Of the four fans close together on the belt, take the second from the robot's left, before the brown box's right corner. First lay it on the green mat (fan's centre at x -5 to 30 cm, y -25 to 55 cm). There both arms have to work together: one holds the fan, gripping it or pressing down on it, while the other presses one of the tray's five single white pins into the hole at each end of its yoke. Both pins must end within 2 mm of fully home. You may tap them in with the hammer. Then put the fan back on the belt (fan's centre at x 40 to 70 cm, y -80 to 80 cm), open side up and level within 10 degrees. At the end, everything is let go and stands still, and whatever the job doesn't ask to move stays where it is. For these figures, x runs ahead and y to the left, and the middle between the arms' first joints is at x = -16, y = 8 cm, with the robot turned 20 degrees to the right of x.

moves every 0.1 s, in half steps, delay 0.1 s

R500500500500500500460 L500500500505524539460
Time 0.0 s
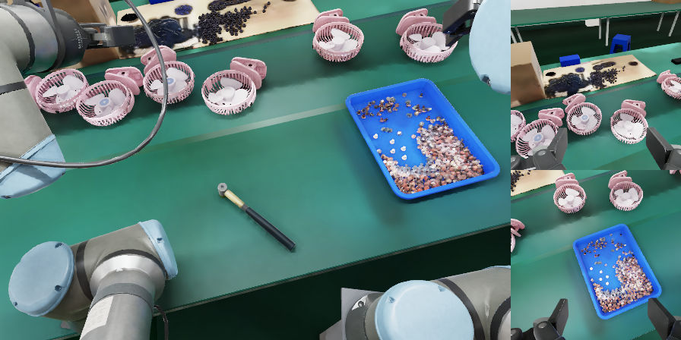C559 R577582356506588547599500487088 L429580376509553584599499490087

R500500500500500500460 L500500500508550580460
R500500500500500500460 L500500500512570610460
R500500500500500500460 L500502500512570610460
R500500500500500500465 L500502500511568608462
R500500500500500500474 L500500500511568608473
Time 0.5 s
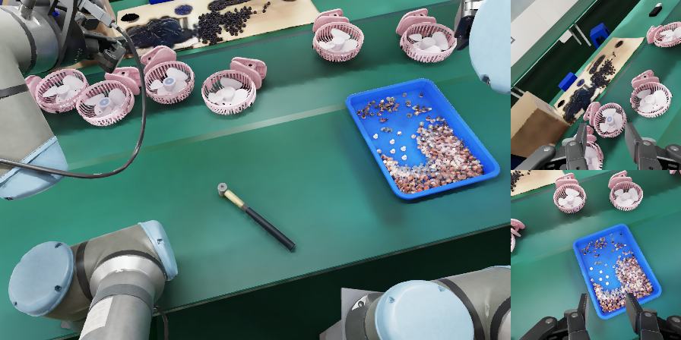C559 R577582356506588547599500487031 L429580376510553584560564453038

R500500500500500500489 L500500500507544570482
L498502501504520530500
hold
hold
hold
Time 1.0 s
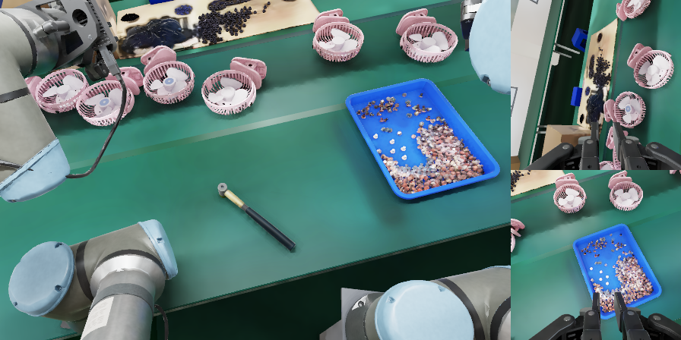C559 R577582356506588547599500487019 L429580376510553584529580447019

L492510509497500503500
L470538529489500510500
L438580555475504521500
L408618571465508527500
L391644571457512529500
L387654560457516527500
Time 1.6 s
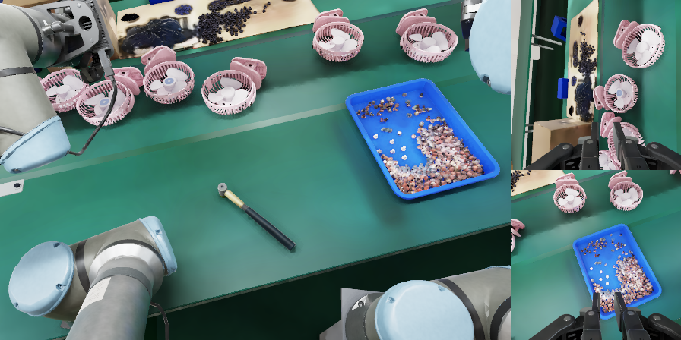C559 R577582356506588547599500487019 L415598388504569573514571432019

L396650542459518522500
L415626525465516516500
L445582512478510510500
L476538504489506504500
L492510501
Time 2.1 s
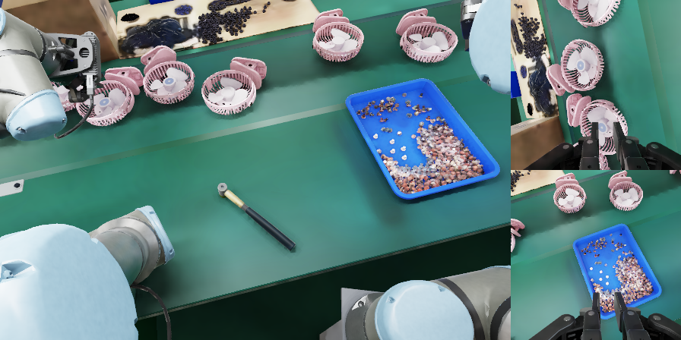C559 R577582356506588547599500487019 L398622393501584554498554416019

hold
hold
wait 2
L491506505498500501500
L467526520489506504500
L432554536477514508500
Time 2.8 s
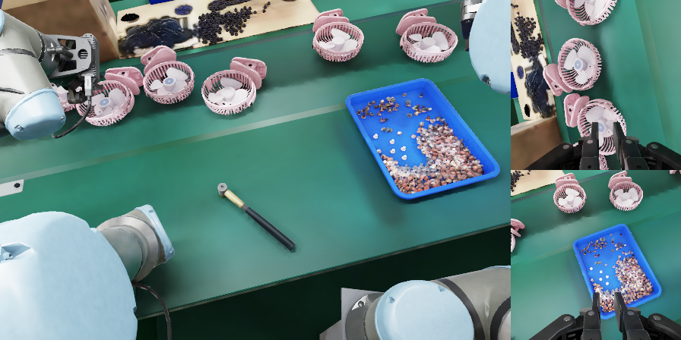C559 R577582356506588547599500487019 L396624394501585552497552415019

L402586548466522512500
L385610548461528509500
L381624542460530507500
L388626532463530502500
L410610520470526500500
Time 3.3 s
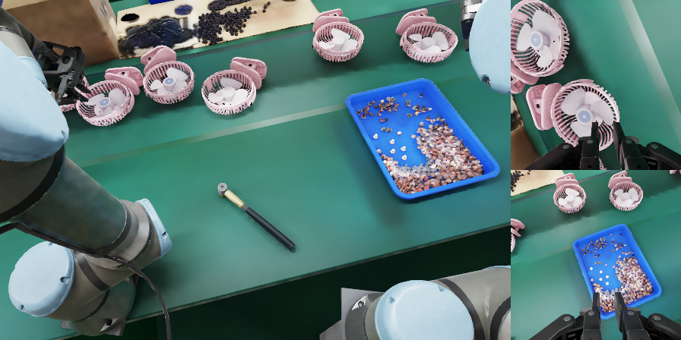C559 R577582356506588547599500487019 L370650405504597523474524406019

L442576509480518498500
L473536503491508499500
L494510500
hold
hold
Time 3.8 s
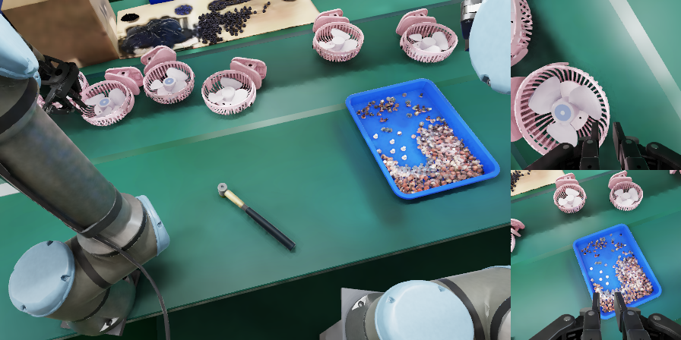C559 R577582356506588547599500487019 L365657406506598517469518407019

hold
L501522502
L504562505
L506578504
L505552502
L502516499
hold
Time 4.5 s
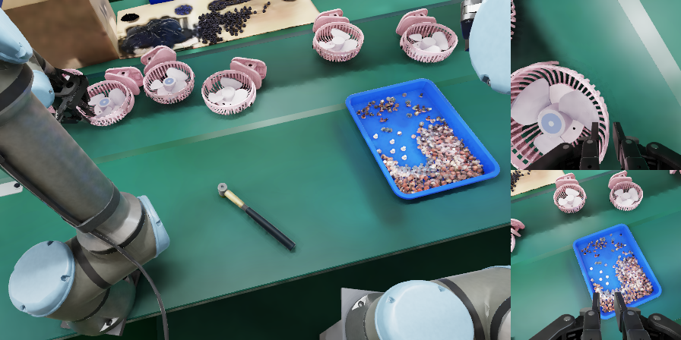C559 R577582356506588547599500487019 L365667406506598517469518407019

hold
hold
L502502499500500500480
L502500499500500500480
L502500499501500502480
L503500501500500500494
